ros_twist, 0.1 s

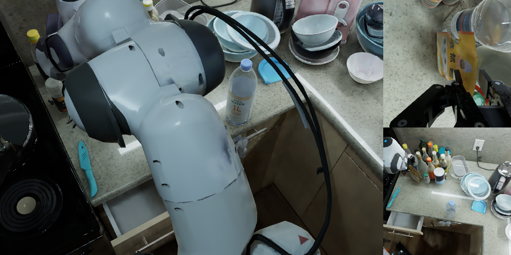R 656 358 184, 25 9 -96, 97 2 26, 29. Camera -118 73 1030, 55 0 -83, 1 -100 0

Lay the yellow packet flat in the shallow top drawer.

twist: {linear: {x: 0.005, y: -0.001, z: -0.015}, angular: {x: 0.00, y: 0.00, z: 0.00}}
gripper: {position: 0.029}
